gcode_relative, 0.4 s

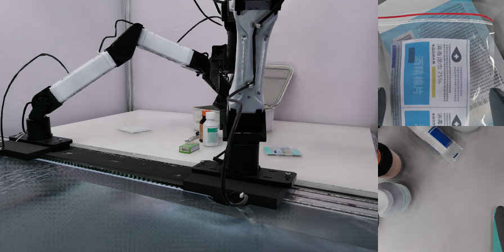R 275 -189 182, 71 30 -63, 39 -92 0, 85. L 505 -111 65, 67 -38 -64, -50 -87 -1, 74. Camera -570 -490 237, 87 46 -19, 47 -88 0

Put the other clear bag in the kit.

T1 G91 G1 X0.0 Y0.0 Z0.0 A0.0 B0.0 C0.0 S86.4
T2 G91 G1 X-0.2 Y-0.9 Z-0.6 A-0.2 B0.3 C0.2 S34.3
